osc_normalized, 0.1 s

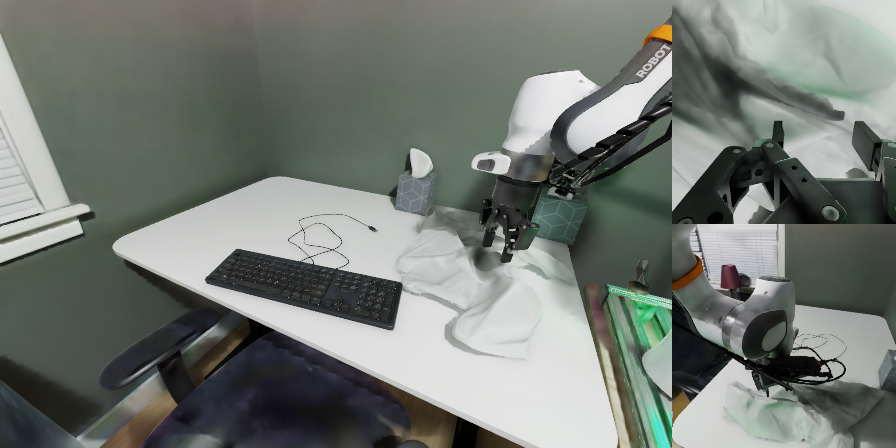R 309 -117 115, 3 1 -100, -67 74 -1, 59. Camera 305 544 456, 48 -76 -44, -85 -53 0

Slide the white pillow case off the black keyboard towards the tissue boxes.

[-0.001, 0.003, -0.042, -0.003, 0.004, 0.002, -0.34]
